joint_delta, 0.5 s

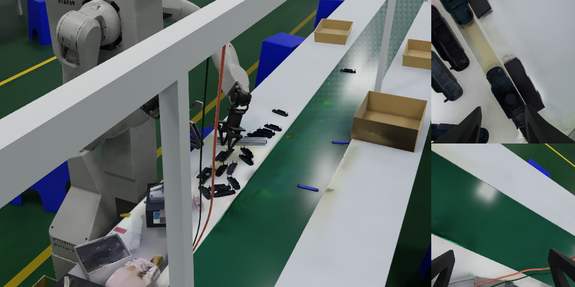R joints 14 8 -8 140 69 -46 67, 453 -244 318, 79 1 -61, 32 -86 40, 89. L joints 26 61 -64 -111 -15 11 64, 349 196 62, -15 -29 -94, -87 49 -1, 42. Camera 1150 -1560 1169, -38 78 -49, 90 44 0

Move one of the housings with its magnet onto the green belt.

R500500500500500500500499 L411529574492644605370502
